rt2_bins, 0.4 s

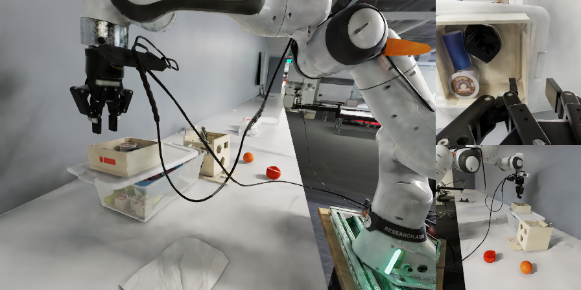R 726 212 236, 9 1 -100, 16 99 2, 37. Camera 347 609 362, 24 -93 -29, -96 -27 8

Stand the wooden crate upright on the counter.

0 127 129 99 128 127 130 147
